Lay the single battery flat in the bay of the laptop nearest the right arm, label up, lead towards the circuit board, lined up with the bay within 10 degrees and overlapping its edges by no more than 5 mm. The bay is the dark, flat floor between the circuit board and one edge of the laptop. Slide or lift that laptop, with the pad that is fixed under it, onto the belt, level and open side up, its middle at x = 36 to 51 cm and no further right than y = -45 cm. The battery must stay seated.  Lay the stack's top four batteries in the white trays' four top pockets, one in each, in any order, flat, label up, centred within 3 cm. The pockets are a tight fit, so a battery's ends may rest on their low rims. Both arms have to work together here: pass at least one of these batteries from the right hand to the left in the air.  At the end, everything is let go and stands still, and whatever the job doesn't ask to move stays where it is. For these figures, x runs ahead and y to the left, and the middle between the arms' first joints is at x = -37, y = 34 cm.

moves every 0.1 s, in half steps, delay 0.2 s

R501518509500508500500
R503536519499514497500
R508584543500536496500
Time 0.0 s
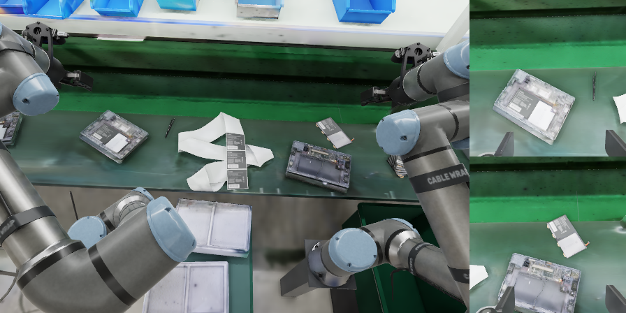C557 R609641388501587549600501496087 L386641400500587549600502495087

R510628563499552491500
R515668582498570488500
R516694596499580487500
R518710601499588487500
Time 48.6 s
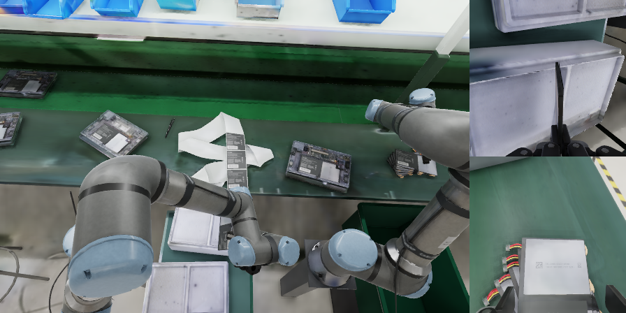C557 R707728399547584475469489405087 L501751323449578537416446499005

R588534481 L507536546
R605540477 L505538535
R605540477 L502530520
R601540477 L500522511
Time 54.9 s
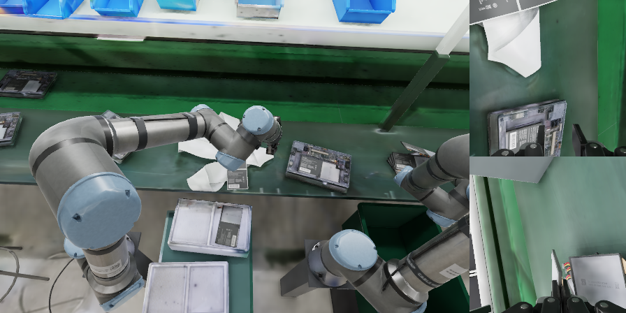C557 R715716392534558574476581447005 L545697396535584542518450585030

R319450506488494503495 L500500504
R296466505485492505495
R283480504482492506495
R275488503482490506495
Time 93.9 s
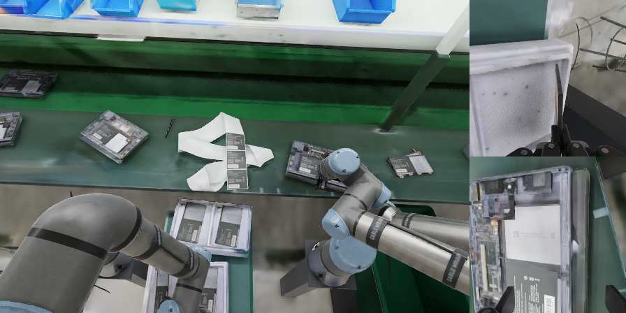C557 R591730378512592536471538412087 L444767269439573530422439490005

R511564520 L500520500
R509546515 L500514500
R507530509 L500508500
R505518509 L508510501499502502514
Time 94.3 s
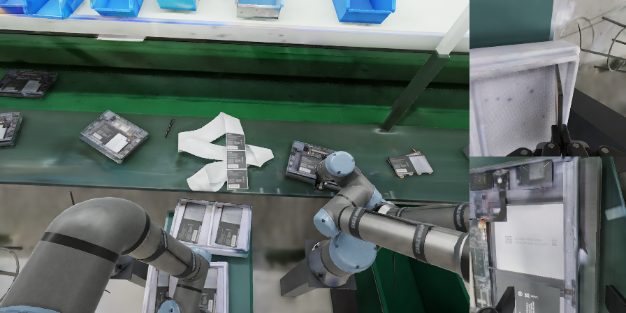C557 R593739381512592536471538412087 L444770269439573530422439490005

R506510511 L514514502
R506506516 L527526503500502500508
R507504520 L538536503500500500508
R508500527503500499500 L542546505500500500506
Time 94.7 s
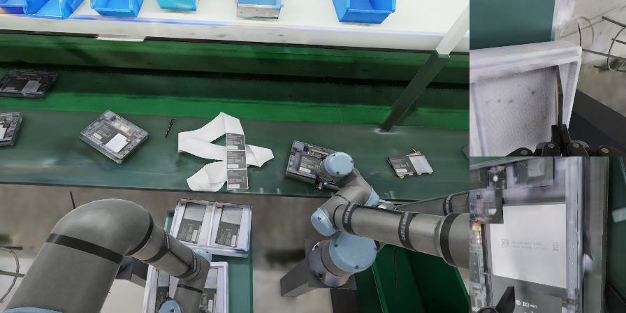C557 R593741382512592536471538412087 L444771269439573530422438491007

R510498533 L542552505
R512496544507500499500 L535552504
R517494553510500498500 L531550504500500500505
R522492570515500495500 L527532503
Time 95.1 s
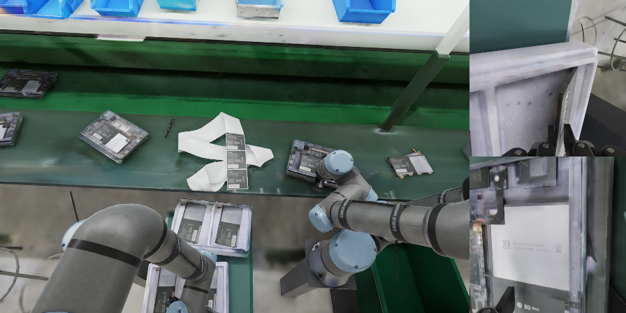C557 R594741385512592537471539412087 L449777270439573530422438491014

R526490583520500493500 L525516502
R531488600523500492500 L534496501
R537486613527500492500 L541480500
R540486621528500490500 L531450498
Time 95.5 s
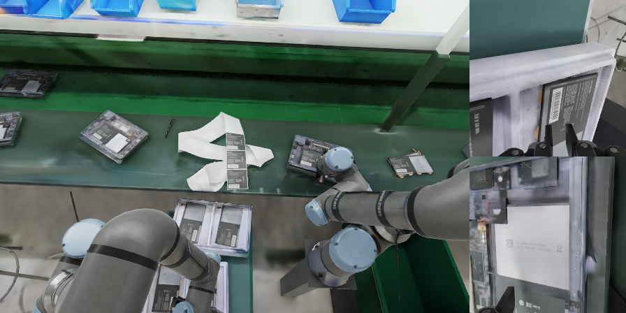C557 R597741393514589543472545415087 L452780270439573530422438491018

R542486626530500491500 L520422493499500497500
R543488629525500491500 L501408509485496485521
R545490630523500492500 L484402523470492474521
R545492630516500494500 L469414541455488463540
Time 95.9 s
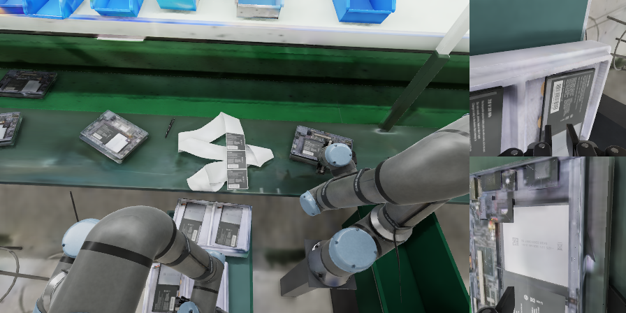C557 R601739408517583553474555421087 L455774270439573530422439491018

R546494632510500496500 L464428554445486455540
R546496632505500498500 L467448551451488457540
R545498634 L473464543459490463530
R545500634 L481478529473494476521
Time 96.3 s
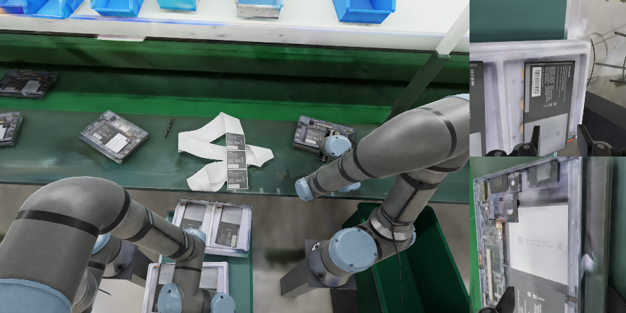C557 R607738424519580558475561424087 L452763275450586511414450497048

R545500634 L489488517483496484511
R545500634 L496494509491498492506
R546500632 L498498504495500496500
R546500632
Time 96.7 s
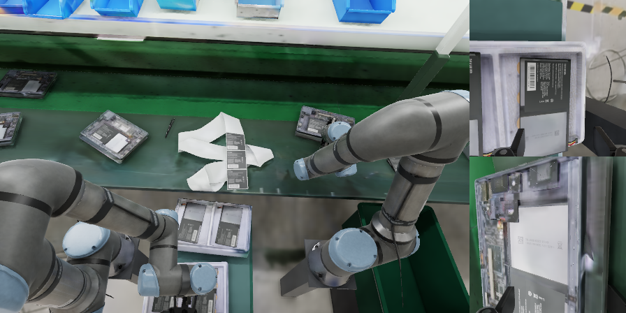C557 R612738440519579558475561425087 L449761278458591501409458500069

R546500632
R546500632
R500500500 L500500500
hold
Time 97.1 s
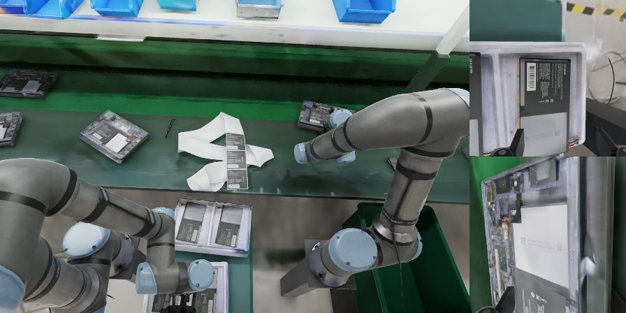C557 R615738450519579558475561425087 L449761278459591500409459501070

R493500471
R493500471
R494500482
R497500492
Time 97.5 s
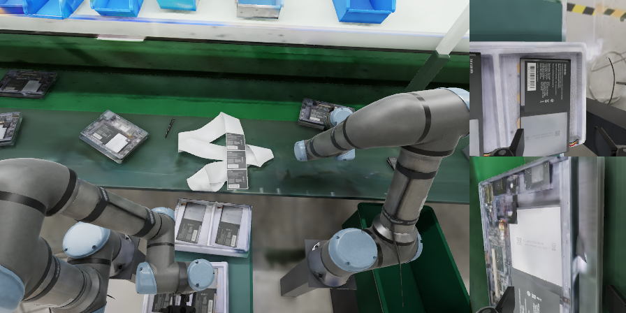C557 R616738451519579558475561425087 L449761278459591500409459501070

hold
R500500504
R501500507
R503500508
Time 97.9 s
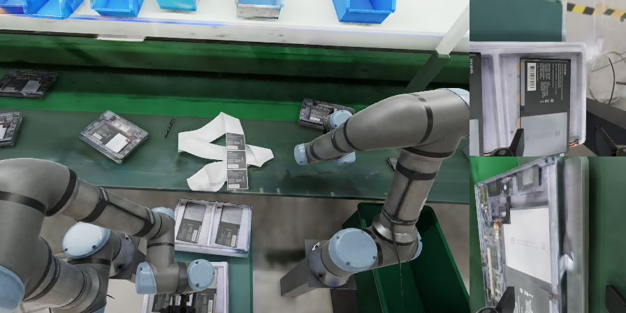C557 R615738449519579558475561425087 L449761278459591500409459501070

R502500516
R502502520
R504502526
R505502528
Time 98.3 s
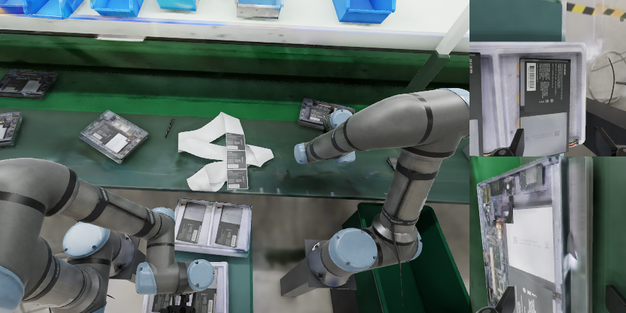C557 R615737450519579558475561425087 L449761278459591500409459501070

R506502531
R509502530
R511502531
R510502533
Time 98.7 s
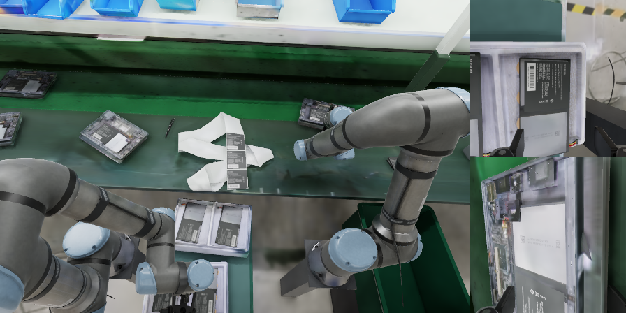C557 R616738454519579558475561425087 L449761278459591500409459501070

R512502538
R514502543
R519502553
R521500563
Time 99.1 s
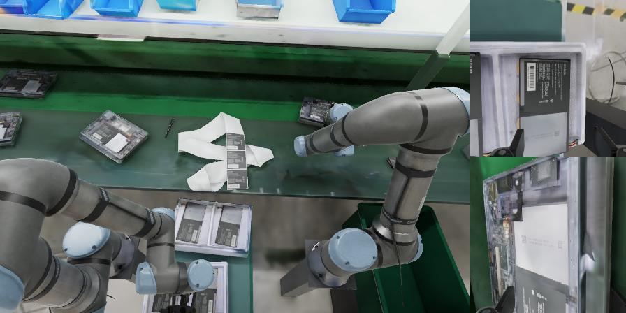C557 R617738458519579558475561425087 L449761278459591500409459501070

R523500568
R523500573
R525500576
R525500576
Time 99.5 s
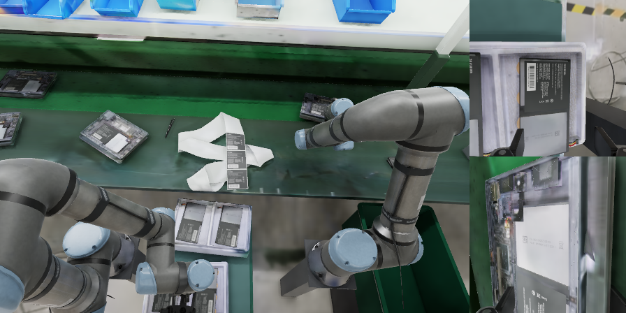C557 R620738466519579558475561425087 L449761278459591500409459501070

R525502576
R525502576
R525506574
R524508571
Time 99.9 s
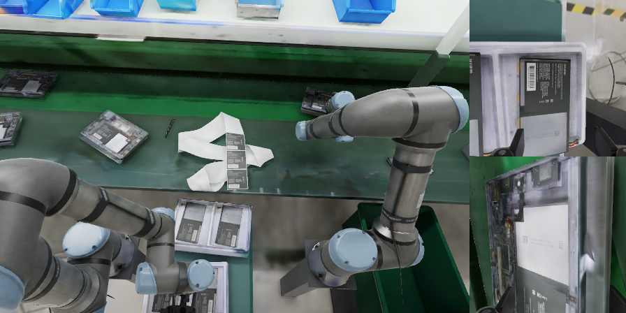C557 R623738475519579558475561425087 L449761278459591500409459501070

R522510561
R517510553
R511508535
R506506518
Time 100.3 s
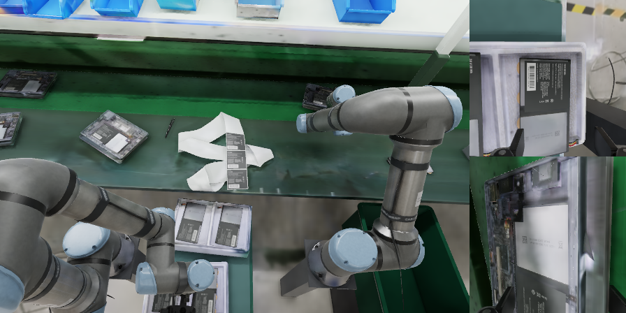C557 R625738483519579558475561425087 L449761278459591500409459501070

R500502500
R495500485
R491478470
R486454457
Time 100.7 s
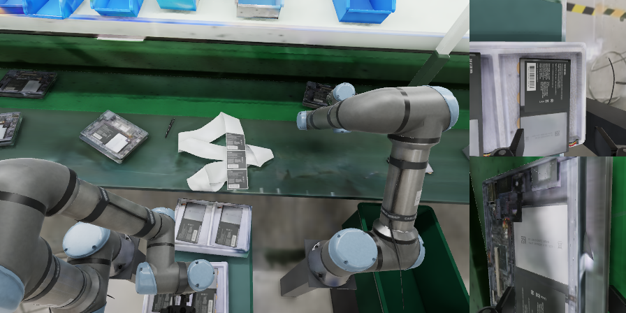C557 R626739486519579558475561425087 L449761278459591500409459501070

R480418444
R478394430
R480398435
R481410442
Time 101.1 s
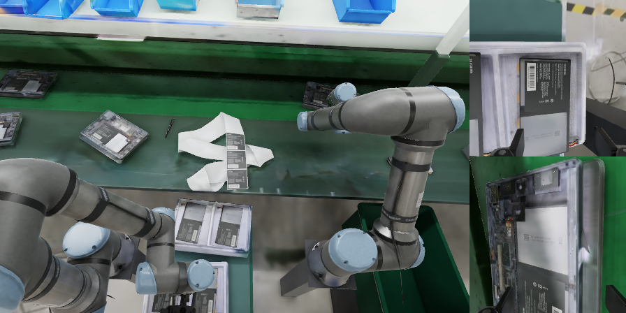C557 R624733480519579558475561425087 L449761278459591500409459501070

R487438460
R491462475
R495480485
R498490490
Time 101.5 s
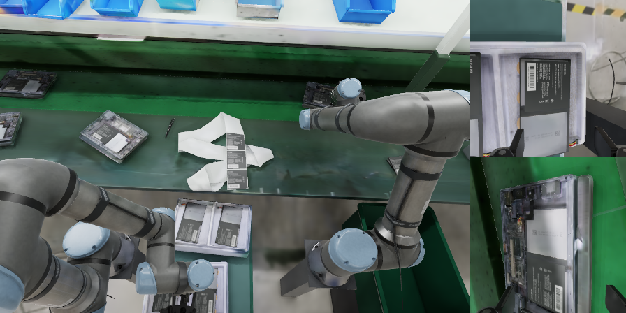C557 R622722474519579558475561425087 L449761278459591500409459501070

R498496495
hold
hold
R501504503
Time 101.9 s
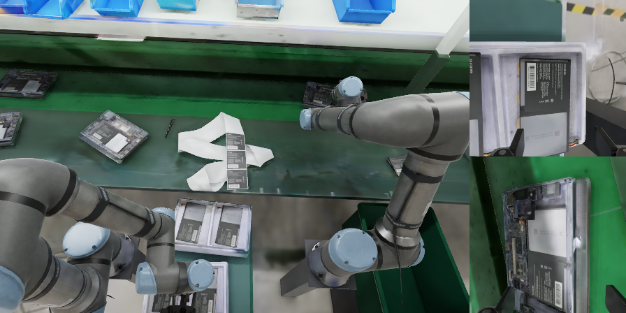C557 R622721473519579558475561425087 L449761278459591500409459501070

R501504503
R501504503
R501504503
hold
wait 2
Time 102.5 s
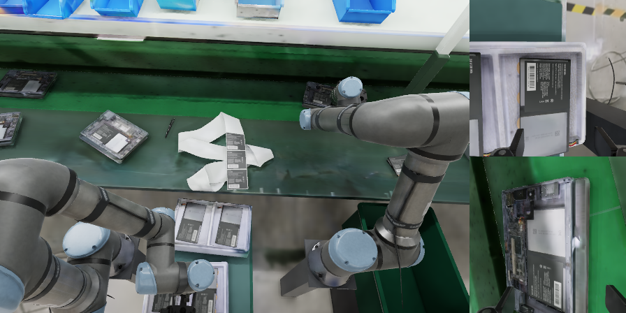C557 R622721473519579558475561425087 L449761278459591500409459501070

hold
hold
hold
hold
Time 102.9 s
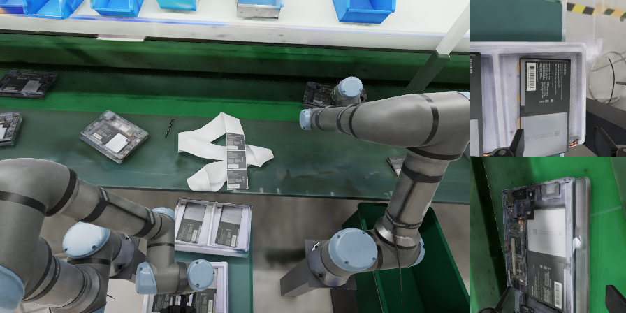C557 R622721473519579558475561425087 L449761278459591500409459501070

hold
hold
hold
hold
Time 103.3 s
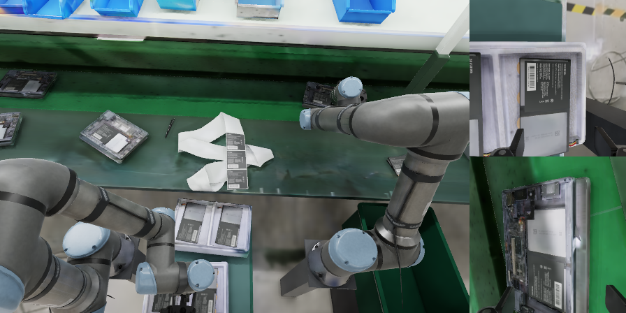C557 R622721473519579558475561425087 L449761278459591500409459501070

hold
hold
hold
hold
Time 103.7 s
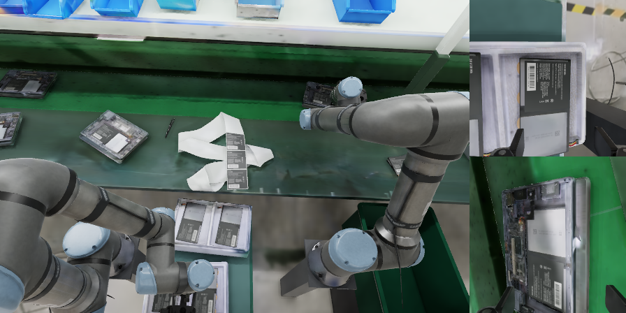C557 R622721473519579558475561425087 L449761278459591500409459501070

done
